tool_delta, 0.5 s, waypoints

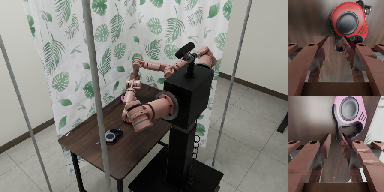R -100 1225 1846, -15 98 9, -88 -17 45, 21. L -73 1232 1542, 12 98 18, -84 0 55, 27. Camera 1295, 0 56 83, 100 0 0

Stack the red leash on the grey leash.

R501498500501500500501 L485498505500498499497
